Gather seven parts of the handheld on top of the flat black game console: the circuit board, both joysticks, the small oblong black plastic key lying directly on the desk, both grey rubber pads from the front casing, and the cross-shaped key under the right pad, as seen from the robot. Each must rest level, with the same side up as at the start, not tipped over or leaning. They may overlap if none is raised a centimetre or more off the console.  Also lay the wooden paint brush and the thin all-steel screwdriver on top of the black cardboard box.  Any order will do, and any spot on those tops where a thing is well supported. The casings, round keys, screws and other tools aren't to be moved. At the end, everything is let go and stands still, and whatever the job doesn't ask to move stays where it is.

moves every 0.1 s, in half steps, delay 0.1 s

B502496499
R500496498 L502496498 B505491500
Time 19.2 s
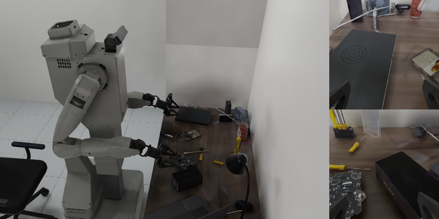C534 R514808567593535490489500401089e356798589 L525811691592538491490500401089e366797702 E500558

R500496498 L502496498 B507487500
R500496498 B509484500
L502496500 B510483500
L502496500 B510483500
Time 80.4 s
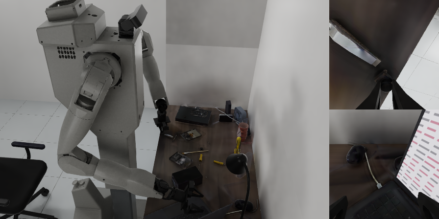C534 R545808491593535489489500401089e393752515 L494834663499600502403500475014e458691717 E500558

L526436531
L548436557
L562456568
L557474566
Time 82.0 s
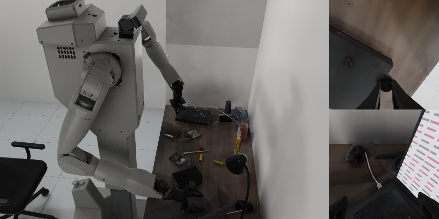C534 R545808491593535489489500401089e393752515 L522818696499600502403500475014e460677720 E500558

L521512526
L518508518
L511512507
L504514500
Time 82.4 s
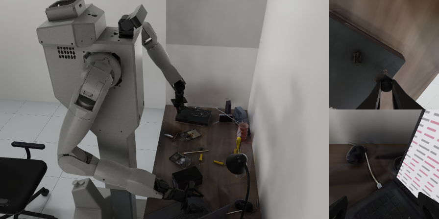C534 R545808491593535489489500401089e393752515 L524820700499600502403499475014e461679720 E500558

L500516496
L498516496
L500514500
L500510500
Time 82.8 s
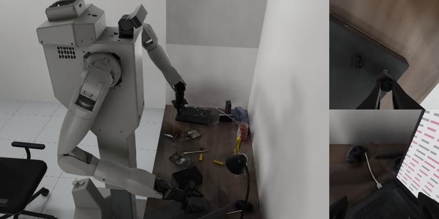C534 R545808491593535489489500401089e393752515 L525823700499600502403500475014e462682719 E500558

L500510500
L500508498
L498504498
L498502498500500500523
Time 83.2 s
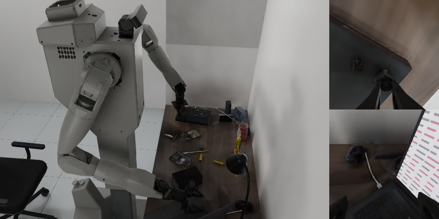C534 R545808491593535489489500401089e393752515 L525825700499600502403500475014e462683718 E500558

L498500500500500500523
L500500500500500500514
hold
hold
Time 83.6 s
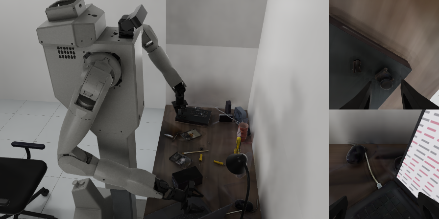C534 R545808491593535489489500401089e393752515 L525825700499600502403500475035e462683719 E500558

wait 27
L504474500
L508450499
L515448472500504500500
L529454457502504498500
L527468451502504498500
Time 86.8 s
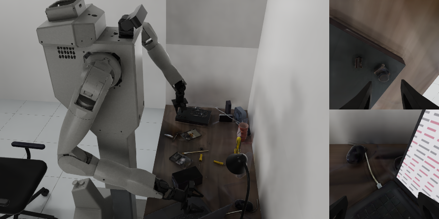C534 R545808491593535489489500401089e393752515 L526819697499600503403499476036e461680719 E500558

L523486433498506500500
L523496431498506502500
L528498425498506500500
L531496418498508500500
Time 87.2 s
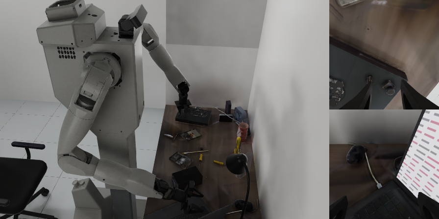C534 R545808491593535489489500401089e393752515 L530817686499600503402500480036e464683718 E500558

L532496420500508500500
L534494422500506500500
L532496422498506500500
L532496422498508500500
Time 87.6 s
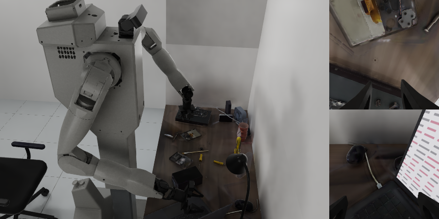C534 R545808491593535489489500401089e393752515 L536817672499600503401499485036e469689715 E500558

L532496424498506500500
L532494422498506498500
L530496422500506500500
L528496423500508500500
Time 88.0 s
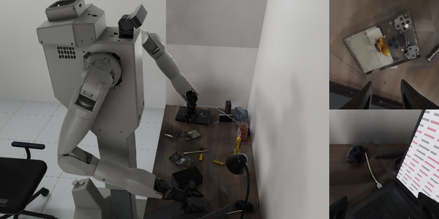C534 R545808491593535489489500401089e393752515 L542817658499600503401499489036e474696710 E500558

L530496420498508500500
L532494424498506500500
L532496428500506500500
L532496428500506498500
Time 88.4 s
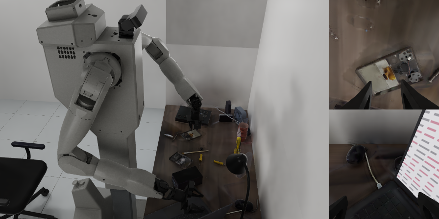C534 R545808491593535489489500401089e393752515 L547817644499600502400499495036e481702704 E500558

L530496424500506500500
L528496427500506500500
L531500430500506500500
L526502441
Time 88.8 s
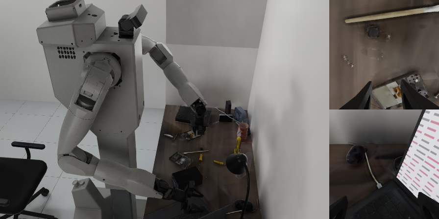C534 R545808491593535489489500401089e393752515 L552818630499600502400499499036e487708697 E500558

L519506454500504500500
L514504464
L508502481
L503508492
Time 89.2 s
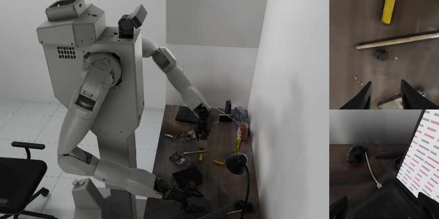C534 R545808491593535489489500401089e393752515 L555819621499600502400499502036e492712691 E500558

L500514498
L500516500
L500514496
L495514492
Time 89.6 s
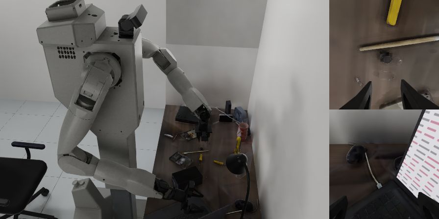C534 R545808491593535489489500401089e393752515 L557821621500600502400500501036e492713690 E500558

L495514494
L496514498
L498510498
L498504498
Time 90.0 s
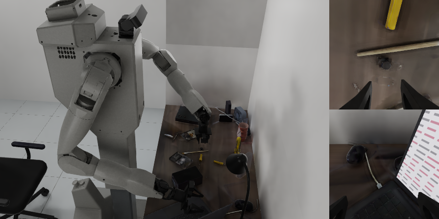C534 R545808491593535489489500401089e393752515 L556824620500600502400500501036e493714688 E500558

hold
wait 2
L498504500
L498510498
L498510498
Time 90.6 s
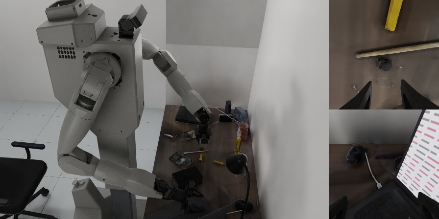C534 R545808491593535489489500401089e393752515 L556825620500600502400500501036e493715688 E500558

L498510496
L500512496
L500510498
L498510498
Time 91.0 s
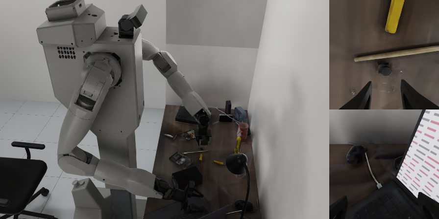C534 R545808491593535489489500401089e393752515 L556828620500600502400500501036e493716687 E500558

L498510498
L500510498
L498510496
L498512496
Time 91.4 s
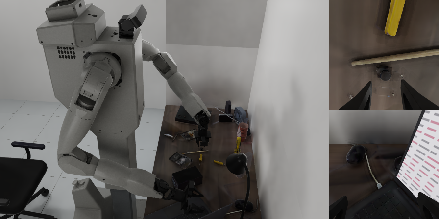C534 R545808491593535489489500401089e393752515 L556830620500600502400500501036e492717685 E500558

L498510498
L498510500
L500512500
L500508498
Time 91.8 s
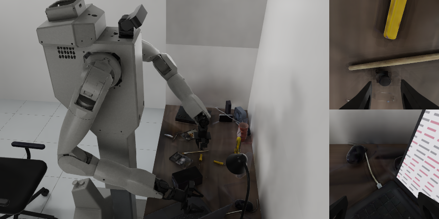C534 R545808491593535489489500401089e393752515 L556832620500600502400500501036e492719684 E500558

L498506498
L498506498
hold
hold
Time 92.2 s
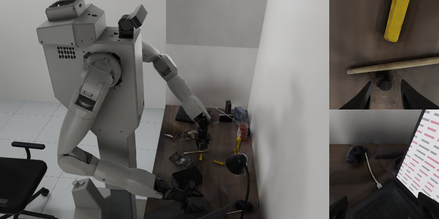C534 R545808491593535489489500401089e393752515 L556834619500600502400500501036e492719684 E500558

L500498500498502500495
L500498500498502500495
L500496502500500500495
L500498502500500500495
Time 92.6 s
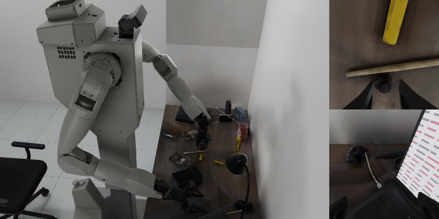C534 R545808491593535489489500401089e393752515 L556834619500600501400500502031e492720683 E500558

L500498502500500500495
L500498500500500500495
L500498500500500500495
L500498500500500500495
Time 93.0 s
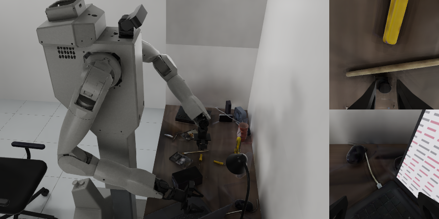C534 R545808491593535489489500401089e393752515 L556834619500600501400500502024e492720683 E500558

L500498502500500500495
L500498502500500500495
L500496500500500500495
L500496500500500500495
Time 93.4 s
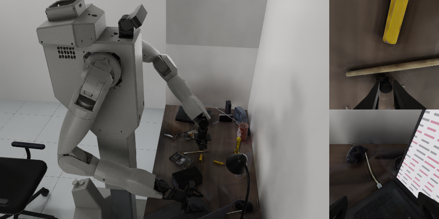C534 R545808491593535489489500401089e393752515 L556834619500600501400500502017e492720683 E500558

L500496498500500500495
L500498498500500500495
L500498498500500500495
L500498500500500500507
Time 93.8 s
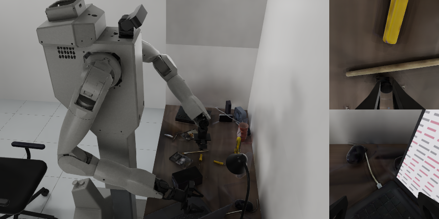C534 R545808491593535489489500401089e393752515 L556834619500600501400500502015e492720683 E500558

hold
hold
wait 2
L503472506
L505448510
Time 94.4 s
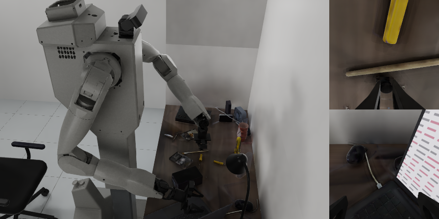C534 R545808491593535489489500401089e393752515 L556834619500600501400500502015e492719684 E500558

L510438537500496502500
L523438566502492498500
L525456584502490498500
L515476587502490500500
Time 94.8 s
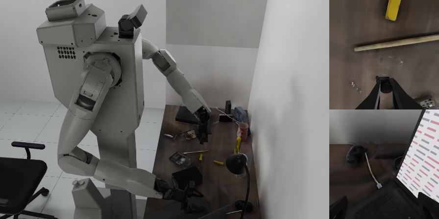C534 R545808491593535489489500401089e393752515 L557825626500600501400500500015e491714690 E500558

L510488577500492502500
L508490576500492502500
L508492576500492502500
L510490573500492500500
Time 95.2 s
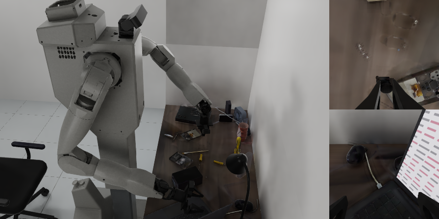C534 R545808491593535489489500401089e393752515 L560822640499600502400499494015e488708696 E500558

L513488583502490500500
L511488583500490500500
L511490579500492500500
L510490577500492502500
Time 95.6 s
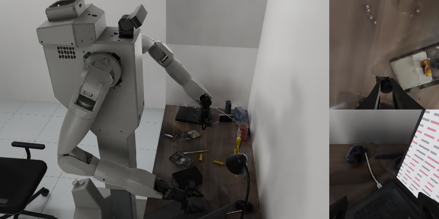C534 R545808491593535489489500401089e393752515 L563820655499600501401500489015e485705700 E500558

L510490577500490502500
L512488575500490500500
L512488577502492500500
L510490577502492500500
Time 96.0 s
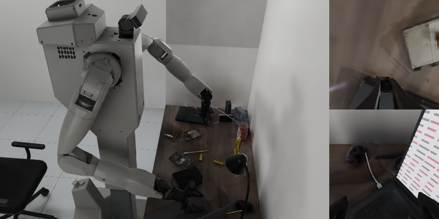C534 R545808491593535489489500401089e393752515 L565819669499600502401499483015e483702703 E500558

L510490571500492500500
L509490545
L502502536500496502500
L501512530498496502500
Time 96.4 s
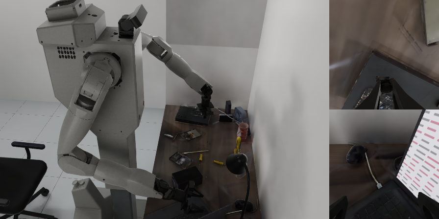C534 R545808491593535489489500401089e393752515 L567817682499600503402500479015e482700705 E500558

L501516528498496500500
L500514520
L499514506
L500514498
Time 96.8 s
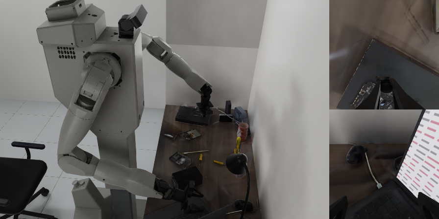C534 R545808491593535489489500401089e393752515 L567820687499600502403499477015e482700704 E500558

L499514492
L499514494
L500512496
L500510498
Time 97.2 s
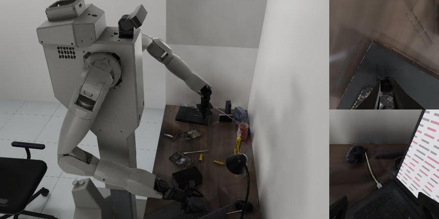C534 R545808491593535489489500401089e393752515 L567823687499600502403499477015e483702703 E500558

L500510496
L500506496
L500504498
L500500498500498500516
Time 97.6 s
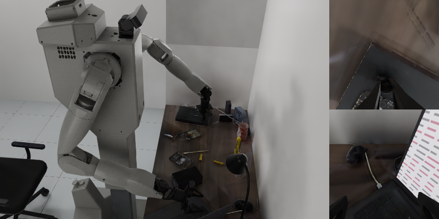C534 R545808491593535489489500401089e393752515 L567825687499600502403499477015e483703702 E500558

L502500498500498500516
L502498498500500500511
hold
hold
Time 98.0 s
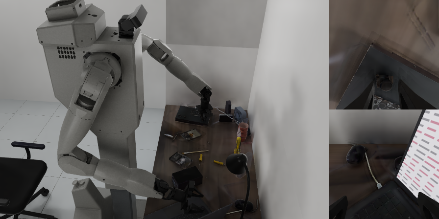C534 R545808491593535489489500401089e393752515 L567825687499600502403499477030e483703702 E500558

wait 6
L498474498
L498448498
L487448489496488498500
L483458492493474495500
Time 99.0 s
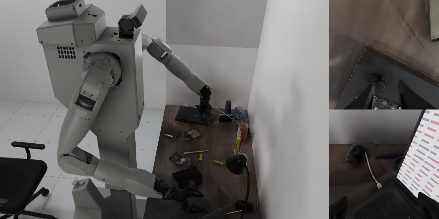C534 R545808491593535489489500401089e393752515 L565821684498600501403498476030e481701704 E500558

L470482481491468493500
L447504472490468497500
L438514468488466497500
L444512462488466497500
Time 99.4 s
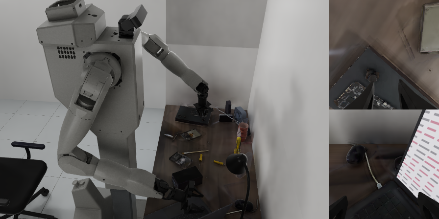C534 R545808491593535489489500401089e393752515 L562817679505600494411502454030e475697709 E500558

L446508464490466497500
L446508468489468495500
L444510468494468499500
L442512468500466504500
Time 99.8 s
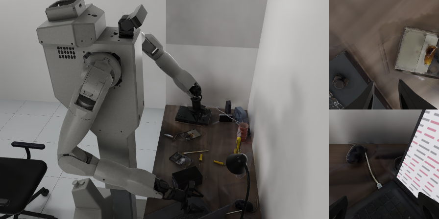C534 R545808491593535489489500401089e393752515 L554818671512598488426501433030e468698711 E500558

L446508464507466507500
L449506459511468509500
L451508455511468511500
L448512449509468511500e497522488
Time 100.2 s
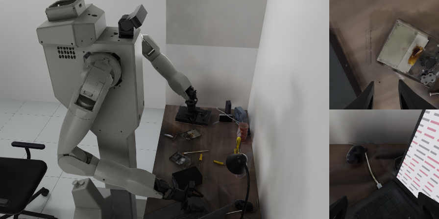C534 R545808491593535489489500401089e393752515 L546819666511599498445505416030e464700711 E500558

L446514451509468511500e498522486
L457506454509470509500
L491494471506482501500
L481508474504484504500
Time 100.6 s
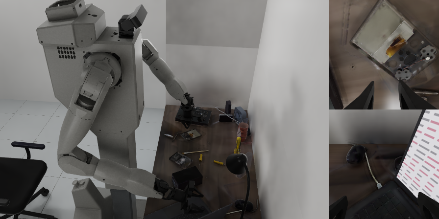C534 R545808491593535489489500401089e393752515 L538822658505600507465508407030e462705708 E500558

L474516483507480505500e513510489
L474516483503486506500e517500494
L495512487
L524502501503498494500
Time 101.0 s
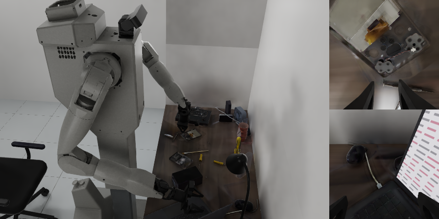C534 R545808491593535489489500401089e393752515 L530826653498600510474509404030e463708706 E500558

L512508503
L498512500e518490500
L496514496e522488500
L504508500
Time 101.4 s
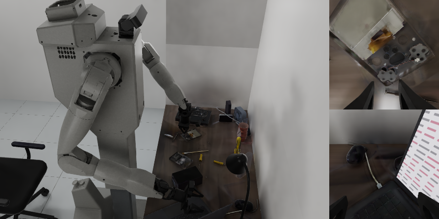C534 R545808491593535489489500401089e393752515 L530829653499599511474511404030e465709706 E500558

L526498503
L514500502
hold
Le510492501
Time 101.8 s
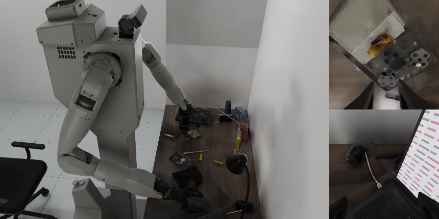C534 R545808491593535489489500401089e393752515 L533830654501599511475511404030e467709705 E500558

Le510490501
L506494501
L518488502
L512492503
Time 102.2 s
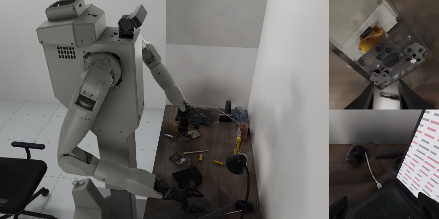C534 R545808491593535489489500401089e393752515 L531831653500599511474510404030e467709705 E500558

hold
L496500502
hold
hold
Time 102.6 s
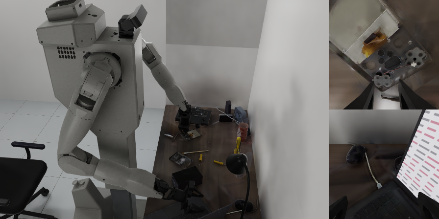C534 R545808491593535489489500401089e393752515 L532831653501599511475511404030e468708705 E500558

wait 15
Le516486502
Le531474505
L510490501e539468506
L525484503e541466504
